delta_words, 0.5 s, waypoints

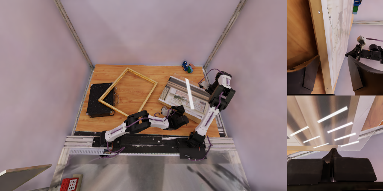R 581 941 544, -2 100 -1, 47 2 88, 0. L 270 917 416, 20 34 92, 26 -92 29, 67. Camera 959, -2 86 51, 100 2 0

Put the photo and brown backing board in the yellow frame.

R left 1 down 18 near 8 tipnear 2 cw 1 tipleft 2 L right 16 up 5 away 16 tipnear 1 tipright 4 close 2
